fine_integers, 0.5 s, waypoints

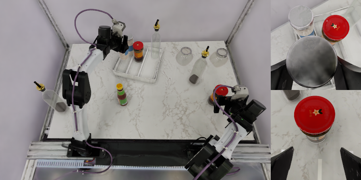R 230 -400 111, 89 4 -46, 4 -100 0, 84. L 576 131 179, 74 -47 -48, -53 -85 1, 60. Camera -174 0 949, 49 6 -87, 2 -100 -5
22976,-39982,11052,-26644,-537,-16137,8423,57606,13127,17865,23777,-6799,14127,5969

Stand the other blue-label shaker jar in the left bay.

22979,-39991,11043,-26644,-537,-16144,8446,60207,12969,17425,24412,-5860,14546,1904
